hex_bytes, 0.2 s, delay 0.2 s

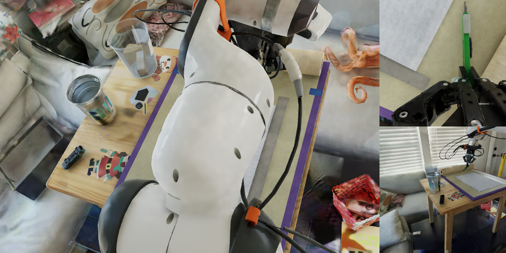R 38 651 564, -22 97 6, -13 -9 99, 8. Camera 724, -19 82 54, 97 22 0

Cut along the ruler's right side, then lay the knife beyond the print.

85F7D38577C288D9BCFF4
